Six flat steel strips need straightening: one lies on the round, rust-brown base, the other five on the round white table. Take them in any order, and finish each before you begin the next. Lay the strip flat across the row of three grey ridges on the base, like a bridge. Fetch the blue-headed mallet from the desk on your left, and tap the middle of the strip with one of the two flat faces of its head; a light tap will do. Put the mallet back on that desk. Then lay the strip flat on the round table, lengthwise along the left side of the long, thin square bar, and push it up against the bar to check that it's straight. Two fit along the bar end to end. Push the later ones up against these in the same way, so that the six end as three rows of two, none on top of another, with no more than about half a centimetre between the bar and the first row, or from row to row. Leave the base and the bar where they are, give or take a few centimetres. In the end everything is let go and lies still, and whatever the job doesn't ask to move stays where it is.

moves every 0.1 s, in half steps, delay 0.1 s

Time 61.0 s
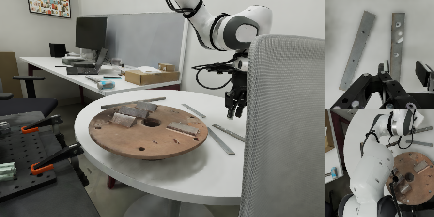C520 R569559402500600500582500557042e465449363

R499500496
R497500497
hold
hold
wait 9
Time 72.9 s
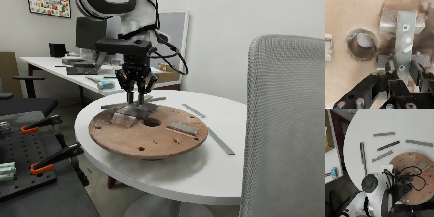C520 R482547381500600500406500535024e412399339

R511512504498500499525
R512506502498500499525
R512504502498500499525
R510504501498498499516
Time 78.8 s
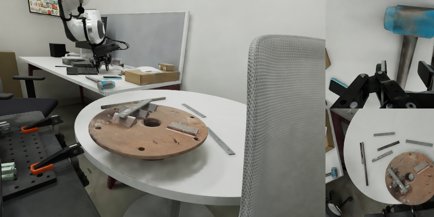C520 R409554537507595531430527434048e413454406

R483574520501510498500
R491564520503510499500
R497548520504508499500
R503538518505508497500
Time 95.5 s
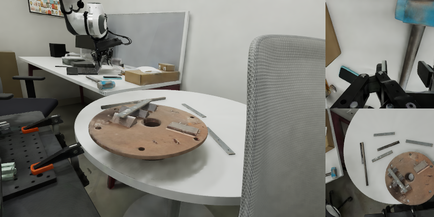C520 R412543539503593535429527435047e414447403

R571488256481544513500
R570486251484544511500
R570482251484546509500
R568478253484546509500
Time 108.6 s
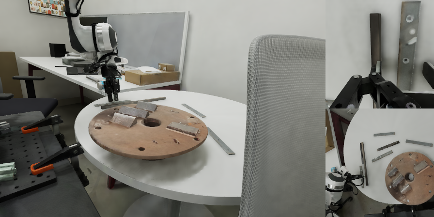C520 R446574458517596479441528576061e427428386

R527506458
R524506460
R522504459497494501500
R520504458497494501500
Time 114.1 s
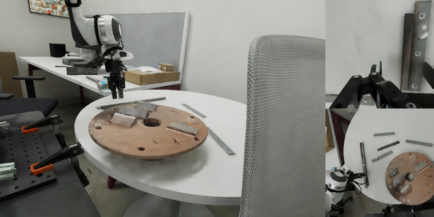C520 R454564448517596477441529576059e427420378

R573384453511550497484
R592420438513564498494
R609448431513574498500
R616460431514580496500
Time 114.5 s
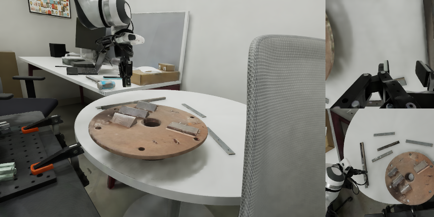C520 R467549440513596477460526588041e425412367

R615464439516582495500
R613462445519584494500
R615460452520584492500
R618458455520584492500
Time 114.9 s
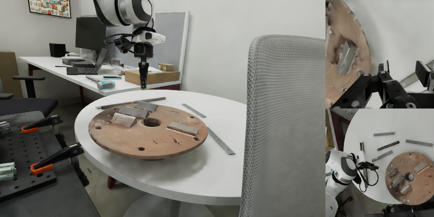C520 R486546425506597477498523597041e428410362

R623456461520584492500
R626456462520584492500
R630458465520584492500
R632462466519584494500
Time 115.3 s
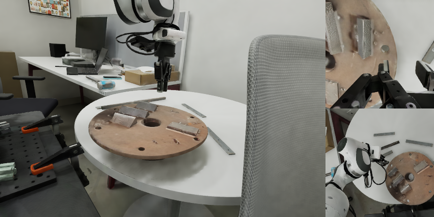C520 R504543412501598482538516591041e432410357

R635466467519586494500
R639470468519586494500
R642472467516584495500
R642474467516584495500
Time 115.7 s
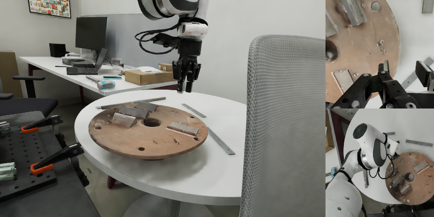C520 R523539400499599490572508569041e437412354

R638480470516582497500
R635486473516578497500
R606516493513560498500
R581544510511544499500
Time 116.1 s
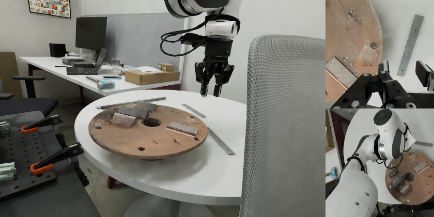C520 R542538388500600496593502537041e444416352

R549556529508528501500
R534556543506518500500
R528532547505512497500
R527508547506508496500
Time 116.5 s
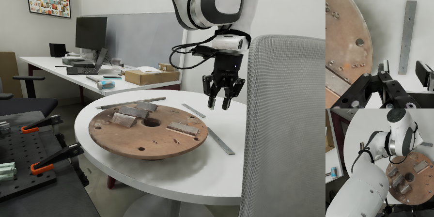C520 R546547385498600497597503525041e450422353

R527490547508506496500
R523480546508506496500
R521480545508506496500
R519482544508506496500
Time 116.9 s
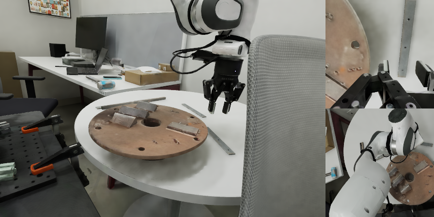C520 R548549385498600497597503525041e452423354

R515486537505504497500
R510492527
R504500512
hold
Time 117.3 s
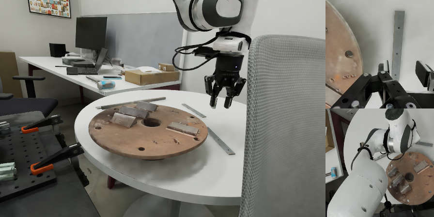C520 R550547391500600500597500523041e452424355

R497504495
R497500495
R497498495
R499496496
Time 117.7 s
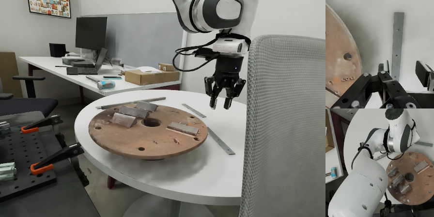C520 R550548391500600500597500523041e452425355

R499496496
R499496496
R499498496
R499498496
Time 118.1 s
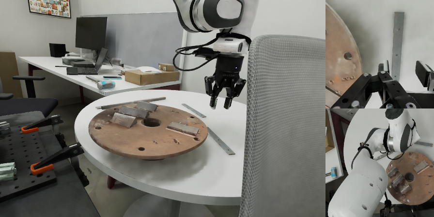C520 R550547391499600500597501523041e452425355

hold
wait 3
R497520509
R498544518
R499570529
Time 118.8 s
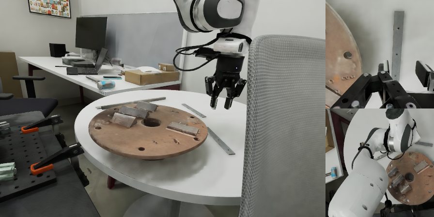C520 R550548390499600500597501522041e453425355

R501592540
R509594543
R514590540
R516580535
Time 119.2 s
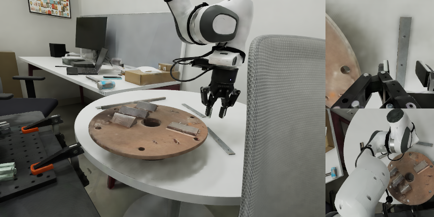C520 R548558393497600499597503523041e455430358

R518562529
R517552525
R516544522
R515538520
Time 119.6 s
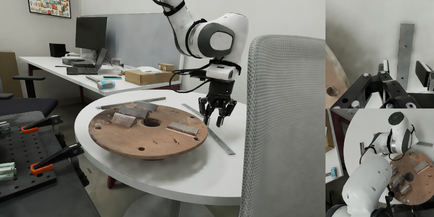C520 R548566395497600499597503523041e458435360

R513534519
R511532516
R509528516
R509528516
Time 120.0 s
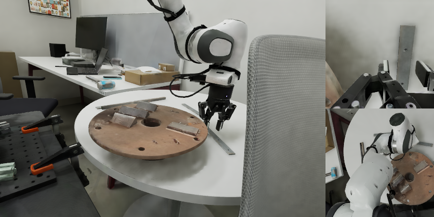C520 R549570396497600499597503523041e460438361

R509526516
R509524516
R509524516
R509520516
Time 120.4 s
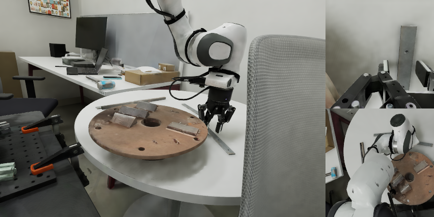C520 R549573396497600499597503523042e460439361

R509516516
R509512516
R509512516
R506510513
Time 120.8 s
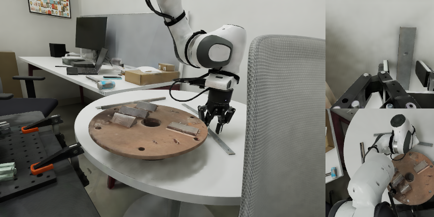C520 R549574397498600499597502523041e461440362

R504508508
R503504503501500498460
R502500501501500498460
R499500497500500500461
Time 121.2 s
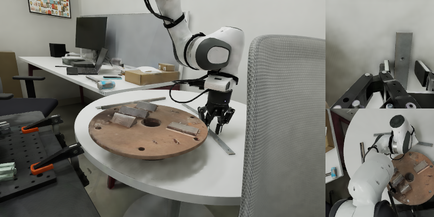C520 R550575398500600500597500523034e461441362

R495498496499500502471
R493498496499500502478
R493498496499500502478
R493498496499500502478
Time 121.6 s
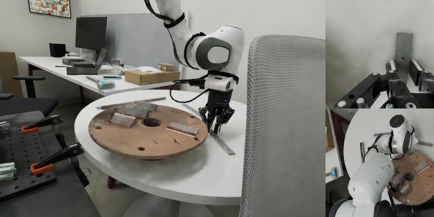C520 R551574399500600500597500523022e461441362

R493498496
R493498496
R493498496
R493498496
R493498496
R493498496
R493498496
R493498496
R493498496
R493498496
R495498496
R495498496
R497498497
R497498497
